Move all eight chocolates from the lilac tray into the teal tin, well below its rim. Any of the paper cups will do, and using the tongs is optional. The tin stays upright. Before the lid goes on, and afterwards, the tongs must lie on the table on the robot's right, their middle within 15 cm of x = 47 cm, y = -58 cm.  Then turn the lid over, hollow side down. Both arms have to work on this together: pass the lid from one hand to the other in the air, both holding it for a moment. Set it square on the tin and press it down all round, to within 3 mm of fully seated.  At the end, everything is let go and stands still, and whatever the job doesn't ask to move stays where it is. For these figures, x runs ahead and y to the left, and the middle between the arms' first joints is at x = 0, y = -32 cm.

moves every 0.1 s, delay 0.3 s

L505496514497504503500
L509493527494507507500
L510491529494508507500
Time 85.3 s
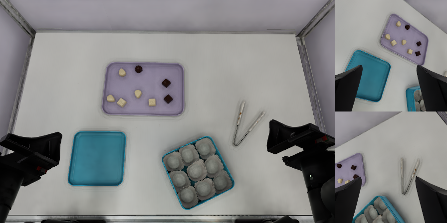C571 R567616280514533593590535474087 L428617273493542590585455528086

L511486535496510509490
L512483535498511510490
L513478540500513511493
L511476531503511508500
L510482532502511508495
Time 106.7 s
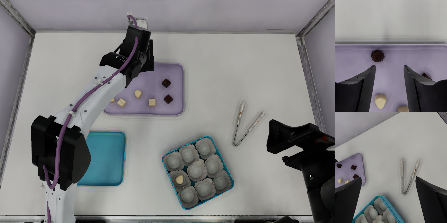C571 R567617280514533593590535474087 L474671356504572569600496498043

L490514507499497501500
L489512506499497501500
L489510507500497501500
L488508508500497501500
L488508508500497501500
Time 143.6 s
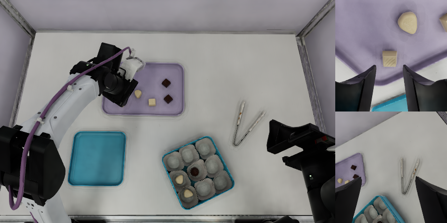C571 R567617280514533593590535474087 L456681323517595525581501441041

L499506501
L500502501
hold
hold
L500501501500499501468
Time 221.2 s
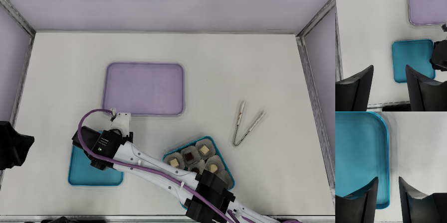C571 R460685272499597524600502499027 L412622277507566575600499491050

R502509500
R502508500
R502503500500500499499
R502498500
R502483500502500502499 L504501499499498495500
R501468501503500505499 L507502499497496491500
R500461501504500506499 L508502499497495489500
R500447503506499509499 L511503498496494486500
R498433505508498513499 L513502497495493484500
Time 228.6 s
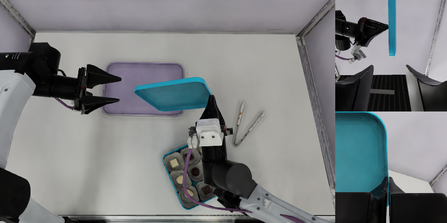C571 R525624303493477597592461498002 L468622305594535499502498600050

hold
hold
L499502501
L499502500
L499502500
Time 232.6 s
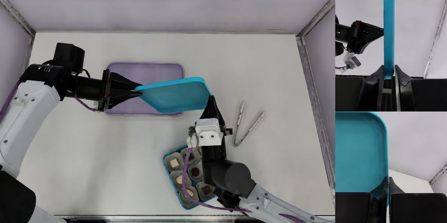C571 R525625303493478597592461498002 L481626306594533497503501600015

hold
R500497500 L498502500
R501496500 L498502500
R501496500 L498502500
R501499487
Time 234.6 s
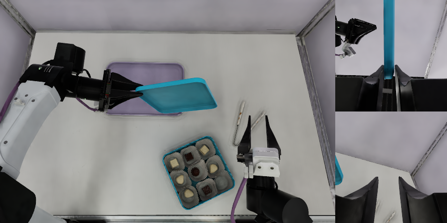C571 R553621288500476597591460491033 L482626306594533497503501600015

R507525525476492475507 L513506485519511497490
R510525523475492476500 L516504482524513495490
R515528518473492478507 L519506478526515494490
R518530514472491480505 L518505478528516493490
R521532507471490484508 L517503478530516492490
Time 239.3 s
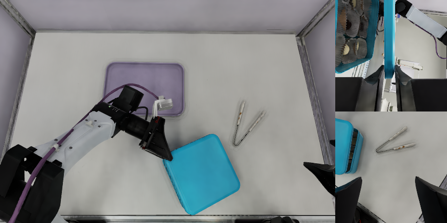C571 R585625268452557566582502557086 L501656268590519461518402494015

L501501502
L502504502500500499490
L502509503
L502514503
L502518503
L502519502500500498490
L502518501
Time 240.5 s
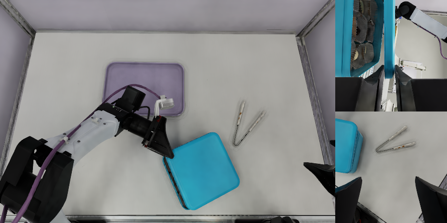C571 R585625268452558566582502557086 L502661270590518461516402491015

L498512494496500501490
L498510495496500501490
L498508495497500501490
L498508494497500501490
L498507495
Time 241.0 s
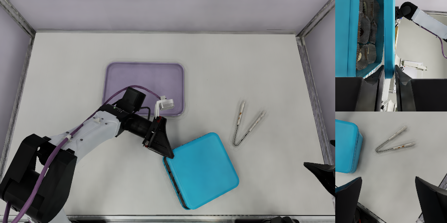C571 R585625268452558566582502557086 L502663270590518461515402491015

L496507495
L495506497
L495504499
L494503499
L495501500
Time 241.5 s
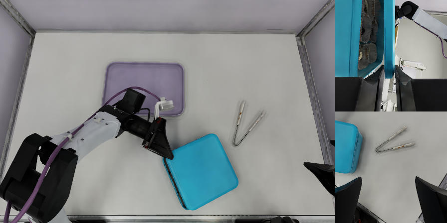C571 R585625268452558566582502557086 L502664269590518461516402492015

L496500501
L497498503
L497498504
L498497505
L498498505
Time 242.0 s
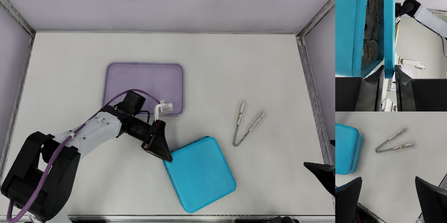C571 R585625268452558566582502557086 L501665268590518460517402494015

L498497505
L499498504
L500498502
hold
hold
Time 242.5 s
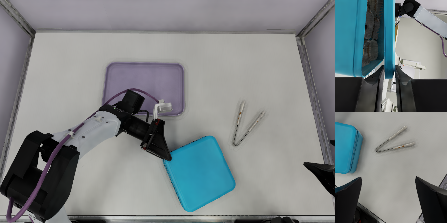C571 R585625268452558566582502557086 L501665269590518460517402494015

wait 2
L500501500
L500503500500500499490
L499504500
L499506501499500498490
L498507501500500497490
L498507502500500497490
L498506502500500497490
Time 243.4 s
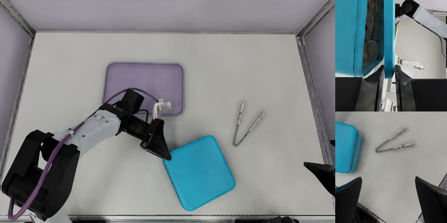C571 R585625268452558566582502557086 L500665269590517460516401495015

L498504502501499497490
L498503502501499497490
L498503502501499497490
L498503500
L498504499
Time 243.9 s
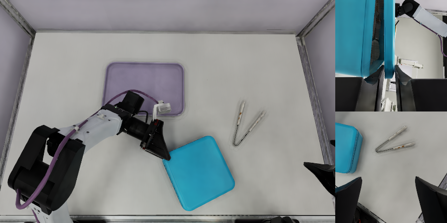C571 R585625268452558566582502557086 L500668269590514460514401496015

L498504499
L497503498
L497503498499500500514
L497503498499500500507
L498503498499500500506
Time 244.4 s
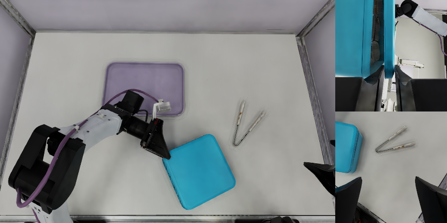C571 R585625268452558566582502557086 L500668270591512460511401495015

L499503498
L499503498
L499503498
L499503498
L498502499
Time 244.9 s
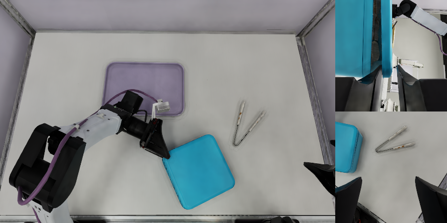C571 R585625268452558566582502557086 L500668270591511460510401495021

L496501501500498502500
L494501502500497502500
L492499504500496501500
L491497507502496501500
L492494509503496500500
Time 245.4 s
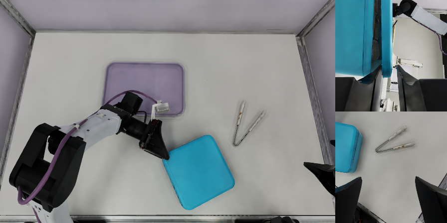C571 R585625268452558566582502557086 L499668269591511460510401497021

L491493508504496500500
L490493507504495500500
L489492506504495500500
L490491506505495500500
L493489509506496499500
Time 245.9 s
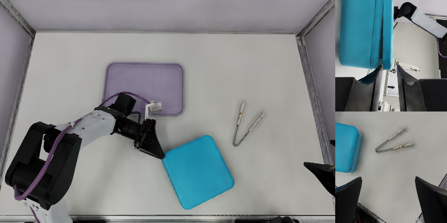C571 R585625268452558566582502557086 L495670271593511465512401500021

L494489508506497499500
L494489508506497500500
L493489507505497500500
L494489506505497500500
L496489503505498500500
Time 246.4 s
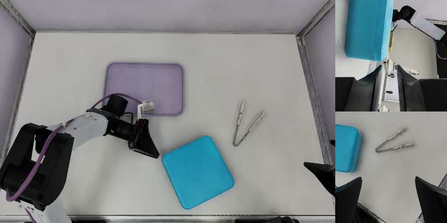C571 R585625268452558566582502557086 L491670272595511470512401502021

L498490501505499500500
L500491502505500500500
L501491503505500500500
L501491503505500500500
L501491503505500500500
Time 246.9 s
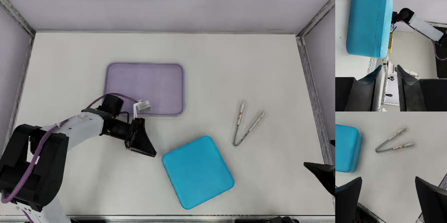C571 R585625268452558566582502557086 L489670273596511473512401502021

L501492503505500500500
L501494503504500500500
L501498502
L500501502
L500502502
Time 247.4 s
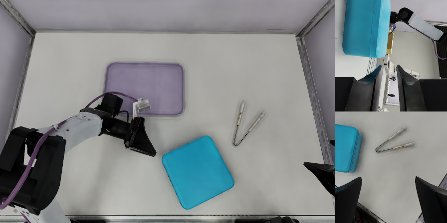C571 R585625268452558566582502557086 L489667273596511473511401499021

L500502502
L501502502
L501502502
L500502501
L500502501
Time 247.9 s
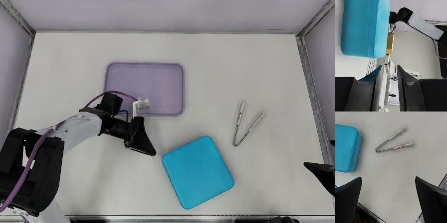C571 R585625268452558566582502557086 L489667273596511473511401498021

hold
hold
hold
hold
R491507500494498501500 L493490506500496500500
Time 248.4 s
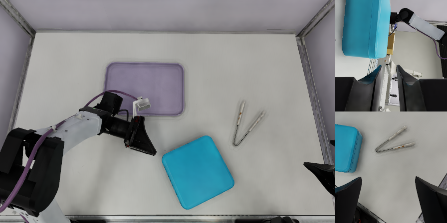C571 R585625268452558566582502557086 L489667274596512473511401497021

R482514501489497502500 L485479513500493501500
R481516501487497502500 L483474515501492501500
R476521500483497502500 L481473516506491503505
R475524499480499500500 L482476515512491505505
R480522500482500500500 L486483510510493506500
R477523499481501498500 L486489509511493507506
R477524499481503496500 L486495508512494509506
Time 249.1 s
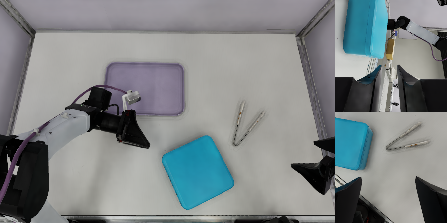C571 R578629267447564555578512562086 L484662279597514482513401494024

R479524500482503495500 L488499507511494509500
R475525498482503493500 L486499507512494509506
R476525499483506491500 L486498508513494509506
R473527498483507490500 L485500508514494509500
R469526497486507489500 L484500507514494509506
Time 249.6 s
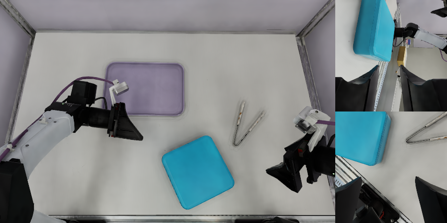C571 R565638265445575536574525563086 L479657284597524493522405480032

R470525497488510488500 L484500507515495509506
R470525497491511487500 L483501507514495510500
R478519501494511489500 L487503504511496508500
R478518500497512489500 L486503504510496508506
R475518499500512490500 L485502503510495509506
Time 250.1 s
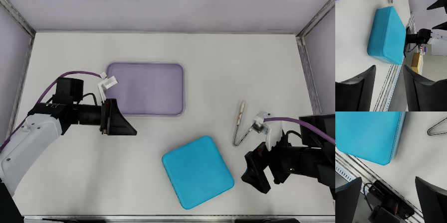C571 R552647260453587518576529558086 L473655288594534505534412467042

R469520495501511489500 L482500504512494510500
R474515497502510492500 L485500502510495508500
R474514498504512493500 L484501502510495508506
R473515496506513494500 L483503503509495509506
R468517491508513494500 L480503504510494510500
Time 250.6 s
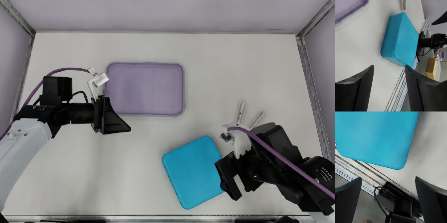C571 R541655254465593514582523553086 L468653292590541516544421457048

R473513494507510495500 L484503503509496509500
R479517501505511494500 L480500503511494511506
R483522505503511492500 L475499505513493513506
R488528506500509488500 L467497506515491516510
R492530505498506487500 L462494507516490518506
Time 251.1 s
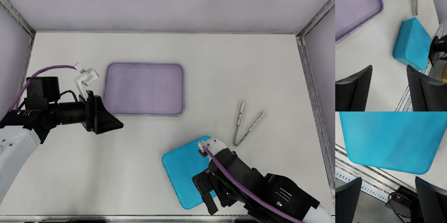C571 R530661246473595517585516550086 L462651295584547527554432450054

R497523508499505490500 L461495505516489520510
R498515510501503492500 L460495504515489520506
R498509510502502495500 L459495502514489521510
R498508509502501495500 L457495502513488521506
R497507509502501495500 L456495500512488521510
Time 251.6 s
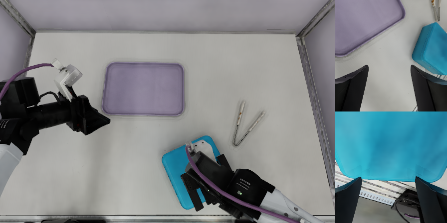C571 R527671245487598512590507543086 L450646298570554547571454446068

R497506509502501495500 L455494498512487521506
R497506509503501496500 L458494496510488520509
R497505509503501497500 L461495495509489519505
R497505509504500498500 L474501496505492514500
R497505509504500498500 L483507498502495509500
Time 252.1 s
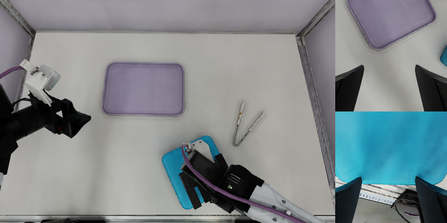C571 R527673245492599509591504542086 L434639299549557566586483451081

R497505509504500498500 L492511499499497504500
R497505509504500498500 L495512499498498502500
R497495509508501502500 L496511499498498501500
R497484509511501507500 L497511499
R492477518512501508500 L497509500
